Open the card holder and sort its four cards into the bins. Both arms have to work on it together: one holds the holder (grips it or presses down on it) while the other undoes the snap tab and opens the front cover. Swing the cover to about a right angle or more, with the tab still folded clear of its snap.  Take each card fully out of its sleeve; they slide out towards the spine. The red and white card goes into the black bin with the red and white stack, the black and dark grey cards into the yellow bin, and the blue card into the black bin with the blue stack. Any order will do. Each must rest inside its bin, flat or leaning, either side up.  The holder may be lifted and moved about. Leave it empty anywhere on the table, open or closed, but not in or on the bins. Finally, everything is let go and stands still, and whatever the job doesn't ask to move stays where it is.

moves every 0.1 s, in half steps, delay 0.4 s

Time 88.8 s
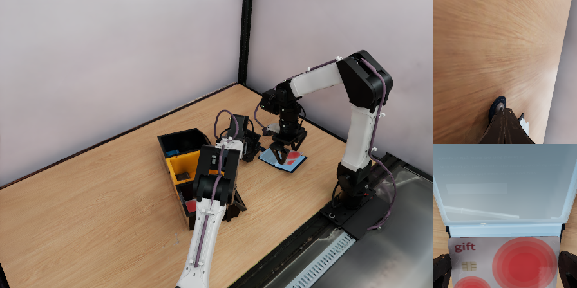C540 R557695463510599491566500575084 L534700484550556565537417543000

L492522472479500506500
L491494471479500506500
L486466470481500507500
L485452474485500506500
L476432469495498506500
L468404470506498505500
L467396474513498506500
R500496500 L460384476522498508500
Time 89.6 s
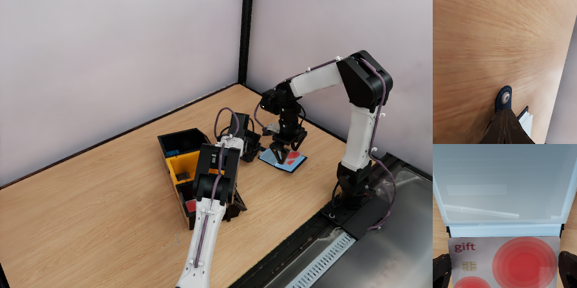C540 R557695463510599491566500575084 L533700479549564559539423551000

R499490502500502500500 L453374481532496509500
R496486502500504503500 L445368475539496510500
R496486502 L459362508543496505500
R498488499 L472362542547498500500
R500490497 L483376564547498498500
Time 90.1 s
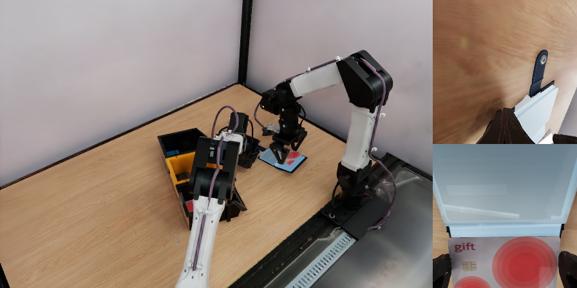C540 R557695463510599491566500575084 L528700465544574550543433561000

R498484499499504502500 L470388535544498501500
R496476499499506504500 L455382509543496505500
R493470502500508506500 L442370488545494509500
R496476499500508506500 L454358514549496505500
R498482499499506504500 L471362544550496500500
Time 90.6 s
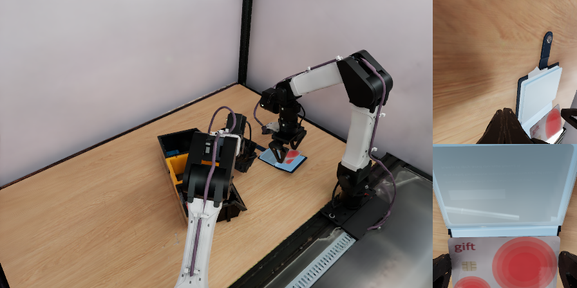C540 R556694463509599492566500575084 L525695458542574552546433559000

R501488496497504503500 L482382558547498498500
R491482489498508506500 L470398529541498504500
R480476486501510508500 L455394501540496508500
R471468481501512511500 L442380482543494511500
R475472484502510510500 L452366507547494506500
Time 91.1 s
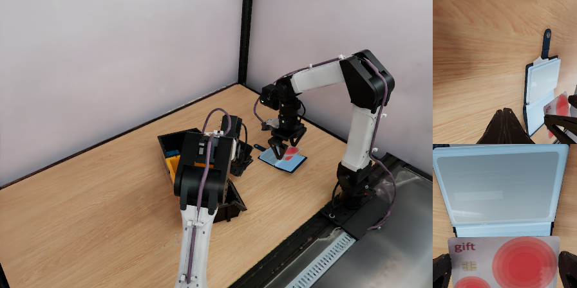C540 R556691464508599493568500573084 L520689450538574556548433556000

R461472469501510511500 L450366510550494509500
R451472456501512511500 L448376506548494512500
R440470444500514513500 L440386484545494515500
R451472456498514512500 L450388500543494511500
R449472454500518513500 L449380501545494512500
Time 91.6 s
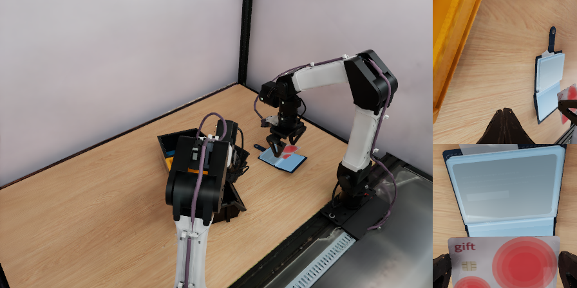C540 R552688462504600495572500569084 L513683440532573560552433554000

R446472452500520513500 L449382499546494513500
R435470440501520514500 L440390481544492516500
R445472451500516513500 L450394494542494512500
R444472455500518513500 L449390496544494513500
R442472454501520511500 L447394489542492515500
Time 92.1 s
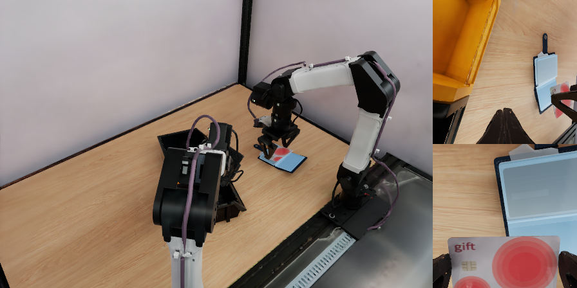C540 R544684455500600496576503565084 L506678431526572564556434551000

R433470443502520513500 L440402472540492518500
R446476452501516511500 L449402489540492515500
R448478456501520511500 L448400487538492517500
R445478456501522511500 L446408480535492517500
R432472447502522513500 L437414463533492520500
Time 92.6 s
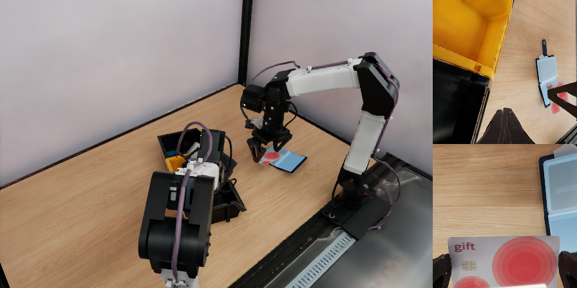C540 R533680445493600498580506560084 L499671420519568571560435547000

R443480456504516511500 L447416476531492516500
R443488462504518508500 L448412474533494517500
R443496465505520507500 L448416472531494519500
R428492458507522511500 L438422455530492520500
R439494464507516511500 L449422470530492517500
